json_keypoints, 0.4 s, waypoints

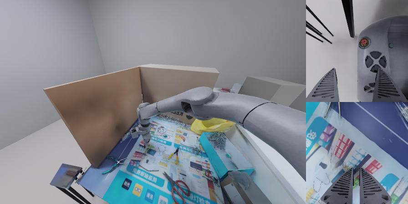R 477 77 16, -1 -1 -100, 95 31 -1, 17. L 31 278 -290, 26 0 -97, 1 -100 1, 119. Base. Camera 47 23 667, 87 0 -49, 0 -100 1
{"right": {"points": [477.8, 77.5, 135.6, 458.8, 71.0, 15.8, 494.4, 82.6, 15.4]}, "left": {"points": [-0.6, 278.9, -174.1, 31.2, 208.9, -289.5, 29.9, 347.8, -290.5]}, "base": [0.0, 0.0, 0.000]}

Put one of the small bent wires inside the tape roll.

{"right": {"points": [478.2, 77.3, 134.5, 462.4, 72.0, 14.5, 493.8, 82.2, 14.5]}, "left": {"points": [-0.1, 278.9, -173.9, 31.5, 208.9, -289.3, 30.2, 347.8, -290.3]}}
